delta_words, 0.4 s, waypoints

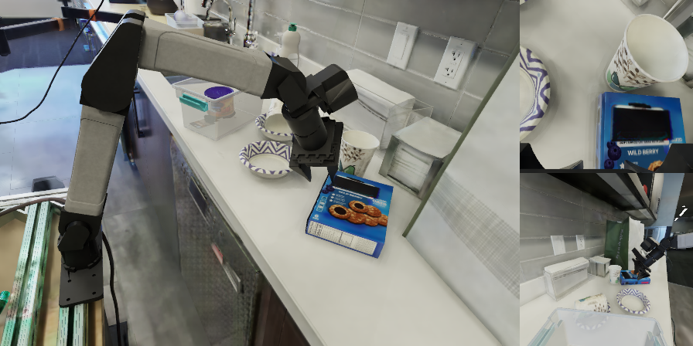R 161 392 573, 44 77 45, 88 -30 -36, 46. Camera 463, 5 56 83, 100 -9 0

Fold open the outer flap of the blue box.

R right 12 down 4 near 4 tipaway 3 tipleft 13 open 1
